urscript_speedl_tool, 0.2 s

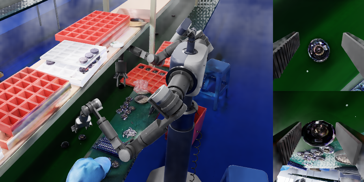R -126 1242 1895, 1 83 -56, 92 21 32, 51. L -360 1224 1345, -24 85 47, 89 0 45, 63. Camera 1289, 0 56 83, 100 0 0

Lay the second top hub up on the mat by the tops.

speedl(in_tool([-0.060, -0.005, -0.059, 0.00, 0.00, 0.00]), a=5) # right
rq_move(131) # right
speedl(in_tool([0.000, 0.000, 0.000, 0.00, 0.00, 0.00]), a=5) # left
rq_move(33) # left
